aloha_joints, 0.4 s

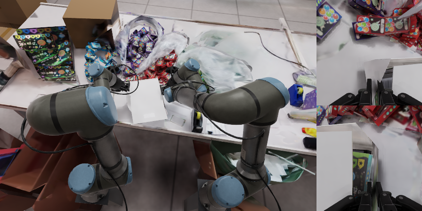R joints -60 -118 -104 -33 115 11, 578 -2 76, 2 48 -87, 36 -82 -44, 10. L joints -72 -102 -123 -33 65 0, 567 228 99, 35 -35 -87, 18 -89 42, 12. Camera -130 -6 1026, 54 2 -84, 8 -100 3
[-1.259, -1.776, -2.148, -0.569, 1.133, 0.005, 0.14, -1.056, -2.062, -1.812, -0.578, 2.013, 0.195, 0.12]

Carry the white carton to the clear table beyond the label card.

[-1.257, -1.575, -2.204, -0.711, 1.133, 0.007, 0.00, -1.038, -1.889, -1.912, -0.640, 2.007, 0.216, 0.00]
